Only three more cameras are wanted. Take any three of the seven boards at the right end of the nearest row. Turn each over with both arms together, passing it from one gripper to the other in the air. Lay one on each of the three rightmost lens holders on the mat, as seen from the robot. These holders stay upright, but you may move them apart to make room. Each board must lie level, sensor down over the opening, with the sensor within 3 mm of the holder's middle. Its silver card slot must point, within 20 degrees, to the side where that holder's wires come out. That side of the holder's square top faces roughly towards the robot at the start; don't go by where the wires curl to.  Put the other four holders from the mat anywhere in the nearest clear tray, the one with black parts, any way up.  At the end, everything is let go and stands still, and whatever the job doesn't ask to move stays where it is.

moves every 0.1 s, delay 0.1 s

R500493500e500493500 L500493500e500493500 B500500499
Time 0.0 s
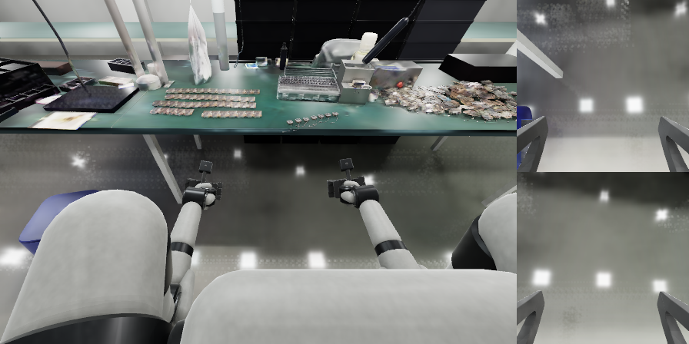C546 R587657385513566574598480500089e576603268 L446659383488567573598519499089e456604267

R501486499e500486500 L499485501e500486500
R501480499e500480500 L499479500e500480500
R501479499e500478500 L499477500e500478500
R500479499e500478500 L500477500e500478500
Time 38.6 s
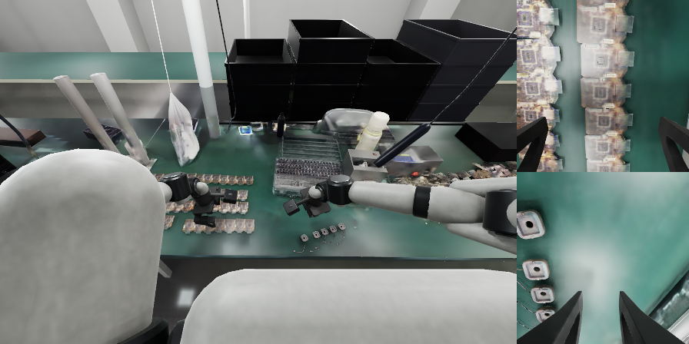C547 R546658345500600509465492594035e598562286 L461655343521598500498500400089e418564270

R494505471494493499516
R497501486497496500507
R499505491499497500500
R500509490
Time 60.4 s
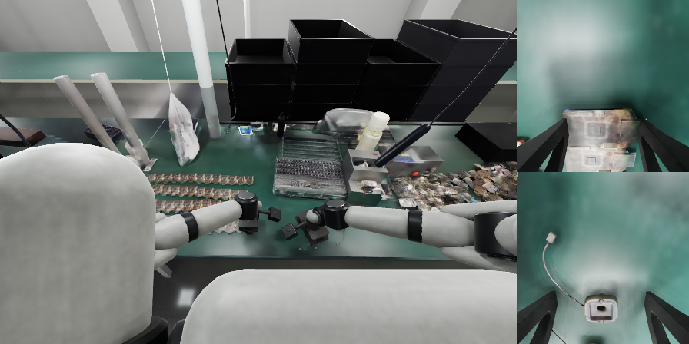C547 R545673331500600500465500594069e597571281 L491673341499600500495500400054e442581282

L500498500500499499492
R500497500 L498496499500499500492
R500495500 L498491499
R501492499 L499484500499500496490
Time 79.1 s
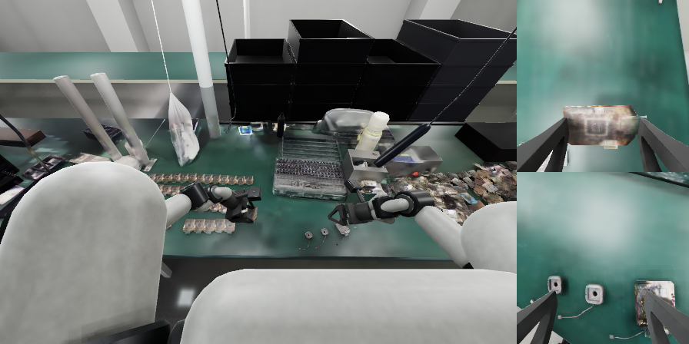C547 R567655342450580533586541529068e606587250 L495655343563577499495502400054e427579270

R474492499495505521500 L520491496498499480490
R474492499496504520500 L520490496498500480490
R474492499495504520500 L519490496498500481490
R474492499495504521500 L520490497498500480490
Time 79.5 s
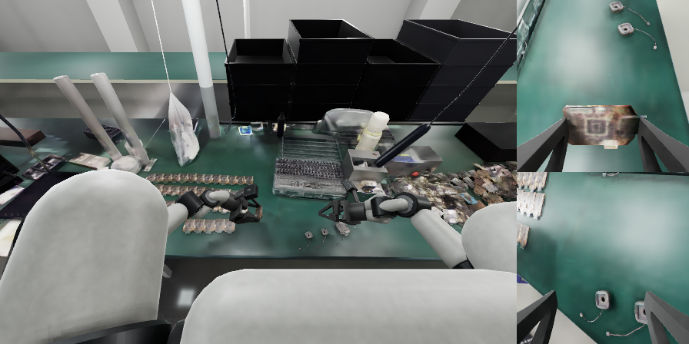C547 R557652342432566533573565522068e602591250 L501652343581558499497502400054e429585267

R474491500496504521500 L520489497498500480490
R474490501496504521500 L520489497498500480490
R475491500495505521500 L520488497498500480490
R474491499495504521500 L519488498498500480490
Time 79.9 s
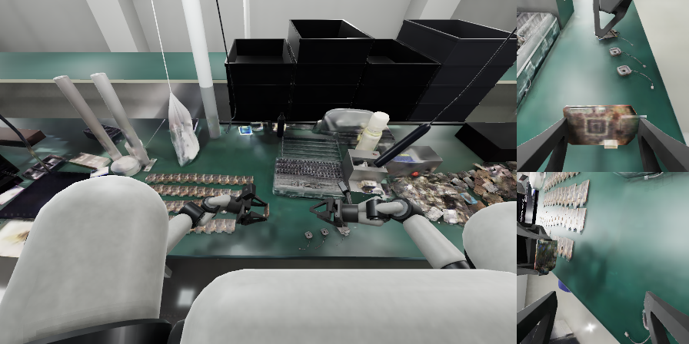C547 R547649343418546534553584514068e597596251 L508648342594535499499501400054e436591266

R473491499495504521500 L520488498498500479490
R474491500496504521500 L520488498499500479490
R473490500496504521500 L520487498499500480490
R468492498495504521500 L513490499499500488490
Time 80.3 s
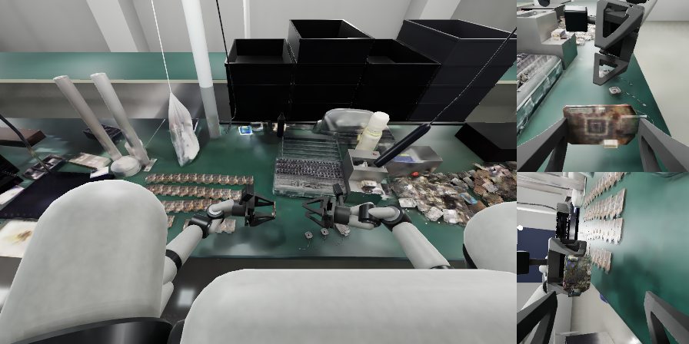C547 R538645344410524538529596507068e591600251 L515645342600508499499500400054e445597267

R466491499496504520500 L506494500500500495490
R475494499497502514500 L501496501
R480496499498501508500 L500496501
R482497500499501504500 L501496500
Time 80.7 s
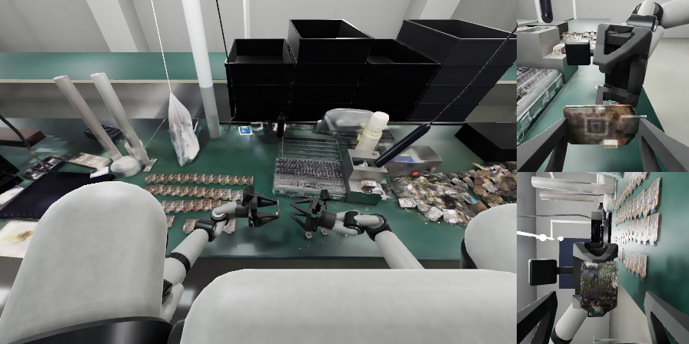C547 R526644343408506540508600502068e584604251 L517644342600501500500499400054e449599267

R481496501499501504500 L501496500
R483498499499501504500 L501496500
R488498500500502503500 L500497500
R490500500 L500498500
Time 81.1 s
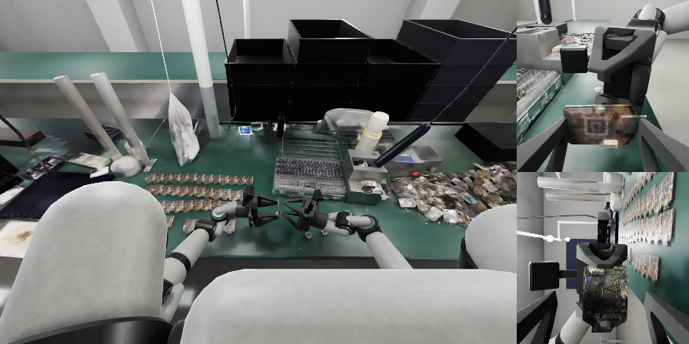C547 R520642344408502540503600502068e580605251 L517643341600501500500499400054e449599267

R491501499
R492499500499500502500
R493499500
R492499500
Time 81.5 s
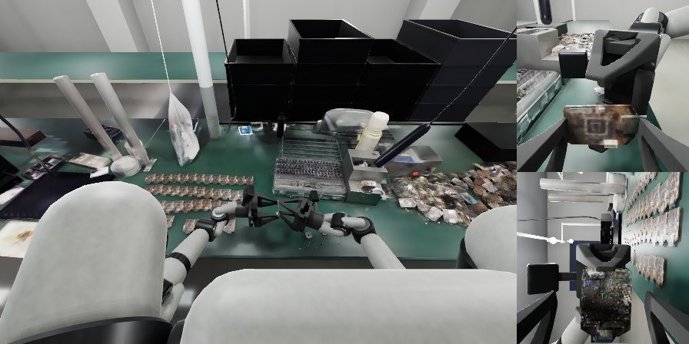C547 R517642343409501541501600501068e578606251 L517643341600501499499499400054e449599267

R494499500
R497499500
hold
hold
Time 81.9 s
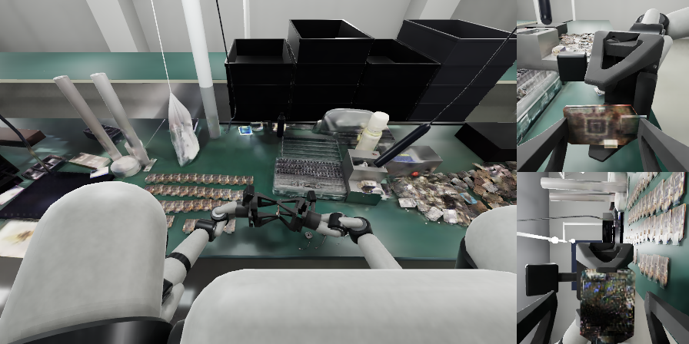C547 R515642343409500541500600501068e577606251 L517643341600501499499499400054e449599267

hold
R503502500500501501495
R505504499499502501495
R504504498499501500490
R502502498500501500490
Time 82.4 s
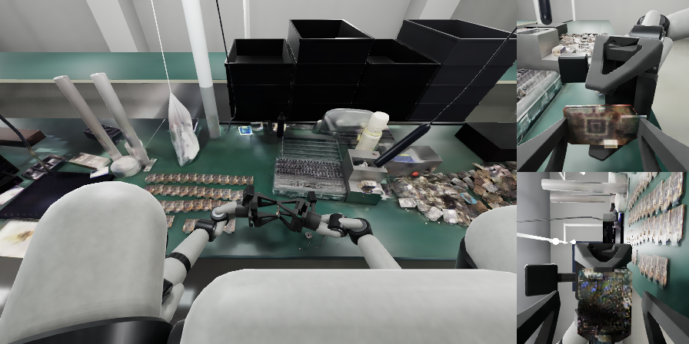C547 R515643343409499541499600500062e577607251 L517643341600501499499499400054e449599267

R502500500500500500490
R501500500500500500490
R501499500500500500490
R501499499500500500490
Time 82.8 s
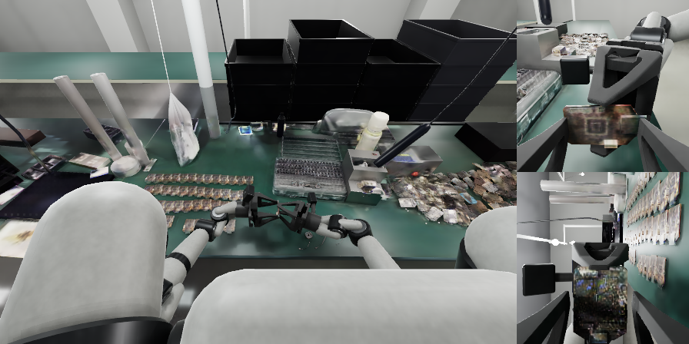C547 R515644343409500542500600500046e577607251 L517643341600501499499499400054e449599267

R501498500500500501490
R500498500500500501490
R500498500500500500490
R500498500500500500490
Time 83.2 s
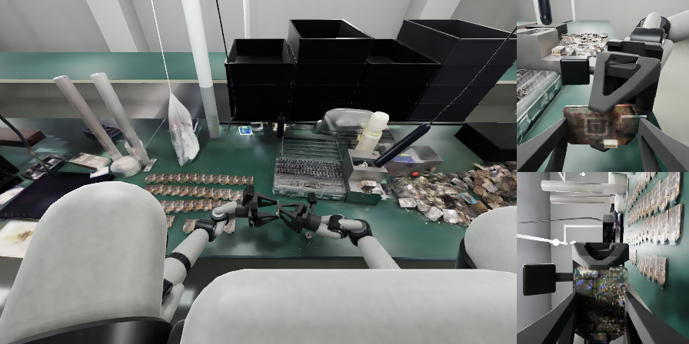C547 R515643343409499542499600500035e577607251 L517643341600500499499499400054e449599267

R500499500500500500495
R500499500500500500492 L500499500500500500523
R500499500500500500492 L500499500500500500523
R500499500500500500492 L500499500500500500516
